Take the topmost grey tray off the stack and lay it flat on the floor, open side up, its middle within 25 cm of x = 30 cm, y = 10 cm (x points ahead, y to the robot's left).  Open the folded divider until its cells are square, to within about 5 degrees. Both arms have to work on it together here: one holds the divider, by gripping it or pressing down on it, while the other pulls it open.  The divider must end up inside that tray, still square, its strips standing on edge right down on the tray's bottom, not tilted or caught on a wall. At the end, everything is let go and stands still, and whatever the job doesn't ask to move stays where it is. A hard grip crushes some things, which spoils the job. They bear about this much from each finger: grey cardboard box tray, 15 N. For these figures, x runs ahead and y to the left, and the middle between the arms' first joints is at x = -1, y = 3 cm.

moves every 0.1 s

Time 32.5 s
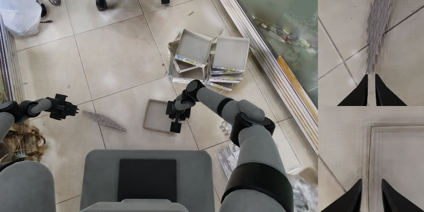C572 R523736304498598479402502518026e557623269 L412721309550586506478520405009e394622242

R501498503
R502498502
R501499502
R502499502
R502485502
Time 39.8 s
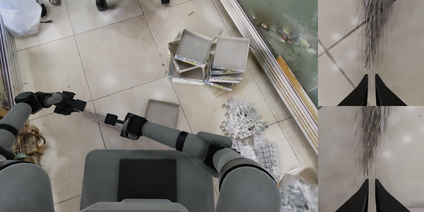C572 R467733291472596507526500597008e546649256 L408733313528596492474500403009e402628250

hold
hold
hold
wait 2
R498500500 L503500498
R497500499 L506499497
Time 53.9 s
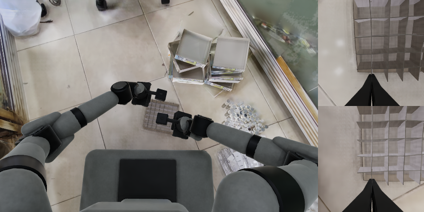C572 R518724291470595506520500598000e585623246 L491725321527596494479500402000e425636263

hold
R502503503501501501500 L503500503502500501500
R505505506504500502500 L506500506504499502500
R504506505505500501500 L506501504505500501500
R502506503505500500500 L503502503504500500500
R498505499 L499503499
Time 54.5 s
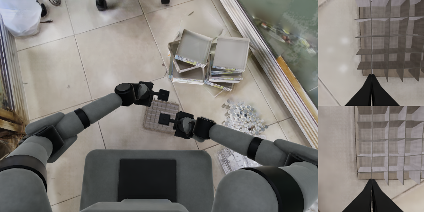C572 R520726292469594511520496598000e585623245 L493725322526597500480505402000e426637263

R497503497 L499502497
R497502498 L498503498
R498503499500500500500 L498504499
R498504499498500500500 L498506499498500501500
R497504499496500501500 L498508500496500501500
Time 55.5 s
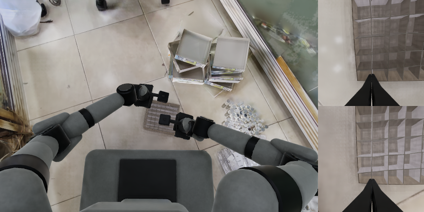C572 R520730291469595505520502598000e583626246 L492731321523597494480499402000e430639264

R497503501 L501503501
R497504501 L501503501
R497503502 L500503501
R497502501 L499502500
L498502500
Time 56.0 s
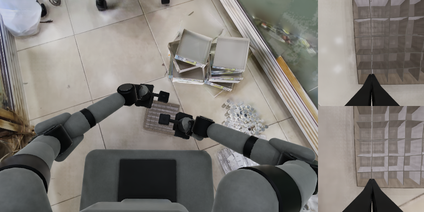C572 R520731291468595504520502598000e583626246 L492732322524597494480499402000e431639264

L498501500
L498501500
L498500500
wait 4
R500499500500500500514 L500500500500500500514
R500500500500500500512 L499500500500500500512
R500500499500500500510 L500500500500500500510
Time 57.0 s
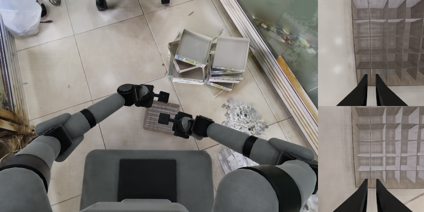C572 R519731292468595505520502598011e583626247 L493732321524597494480499402011e431639264

R500500497
R500500498
hold
R500490499 L499489501
R500480499 L499479502
R505465500 L495465503
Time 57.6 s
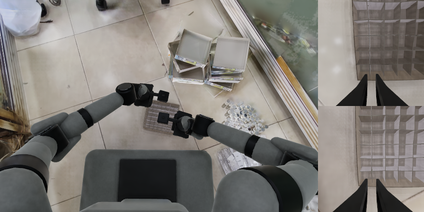C572 R518726292467594505520502598011e584623246 L492727321525597493480498402011e428637264

R511458499 L492456504
R517450499 L486449505
R519447499 L483447505
R514467499 L488467504
R508489499 L495489502
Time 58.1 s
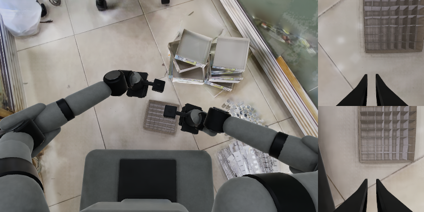C572 R524705293467594507520500598011e591607243 L488706324524597495480500402011e418627265

R502502495 L499502498
R500502495 L500502497
R500502496 L500502497
R500502496 L501502497
R500501497 L501501498
R500501498
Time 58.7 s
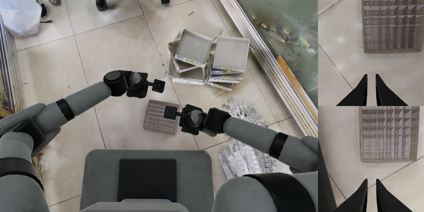C572 R524706292468594506520501598011e591607243 L487707323524597495480500402011e418627265

hold
hold
hold
hold
hold
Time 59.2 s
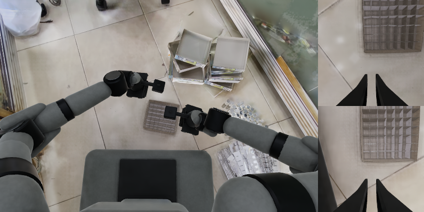C572 R524706292468594506520501598011e591607243 L487707323524597495480499402011e418627265

hold
hold
hold
hold
hold
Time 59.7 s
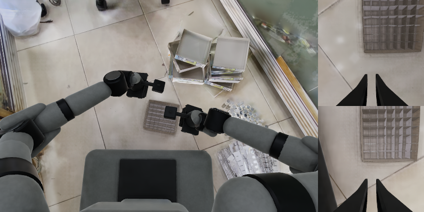C572 R524706292468595506520501598011e591607243 L487707323524597494480499402011e418627265

hold
hold
hold
hold
hold
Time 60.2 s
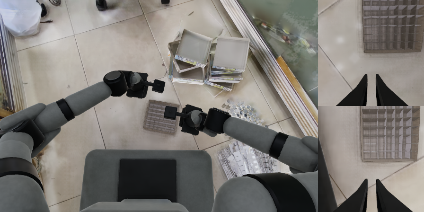C572 R524706292468595506520501598011e591607243 L487707323524597494480499402011e418627265

done
